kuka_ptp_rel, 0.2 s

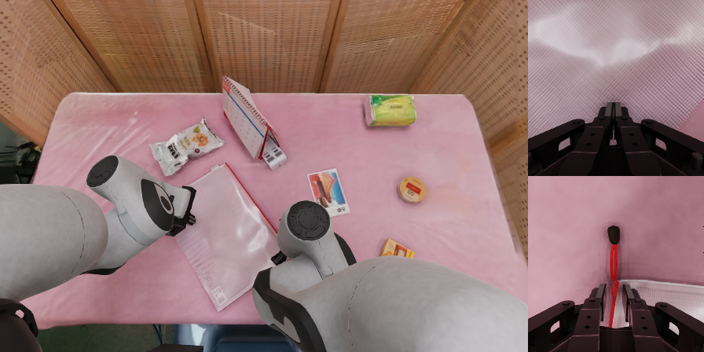R joints 20 10 4 -157 -2 167 116, 357 -90 35, 0 1 -100, -69 72 0, 18. L joints -11 17 5 -145 -44 156 90, 427 192 24, -3 -26 -97, -99 17 -1, 1. Camera 242 -29 835, 37 2 -93, 4 -100 -1

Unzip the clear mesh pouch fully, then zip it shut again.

R: PTP_REL {A1 -0.25, A2 -1.32, A3 0.30, A4 -0.35, A5 0.33, A6 -0.92, A7 -0.38}
R: GRIP(59.2)
L: PTP_REL {A1 -0.08, A2 -0.20, A3 0.08, A4 -0.02, A5 0.20, A6 -0.11, A7 -0.21}
L: GRIP(0.3)
